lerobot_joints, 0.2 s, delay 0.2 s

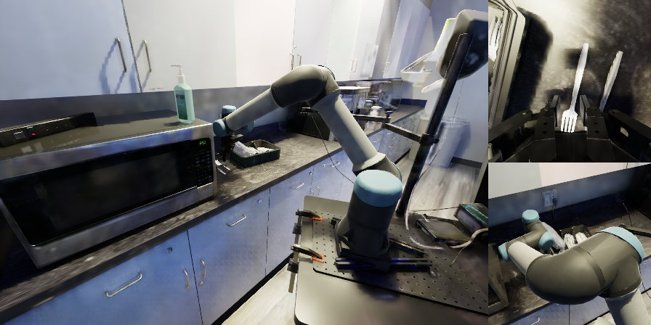R joints -22 -132 -78 -53 -270 177, 402 653 63, 4 12 -99, -95 33 0, 25. Camera -595 225 519, 87 27 -41, 30 -95 0
{"j1.pos": -21.7, "j2.pos": -131.8, "j3.pos": -77.7, "j4.pos": -53.3, "j5.pos": -269.6, "j6.pos": 177.4, "grip.pos": 30}

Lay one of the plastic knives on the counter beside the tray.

{"j1.pos": -30.9, "j2.pos": -122.7, "j3.pos": -82.8, "j4.pos": -61.1, "j5.pos": -261.4, "j6.pos": 121.0, "grip.pos": 30}
